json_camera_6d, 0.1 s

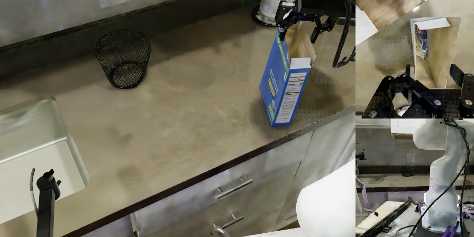R 304 -203 965, -7 61 79, -100 -8 -3, 76. Camera 824, 0 -67 -74
{"arm": {"position": [0.304, -0.203, 0.965], "rotation": [-0.045, 0.790, -0.612, -0.997, -0.079, -0.028], "gripper": 0.076}}

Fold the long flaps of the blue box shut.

{"arm": {"position": [0.304, -0.202, 0.966], "rotation": [-0.037, 0.808, -0.588, -0.995, -0.082, -0.050], "gripper": 0.076}}
